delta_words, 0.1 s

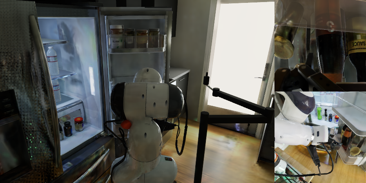R 65 584 1114, -26 56 79, -95 -1 -30, 78. Camera 789, 0 34 94, 100 0 0

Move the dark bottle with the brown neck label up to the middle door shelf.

R left 2 down 1 away 18 tipaway 0
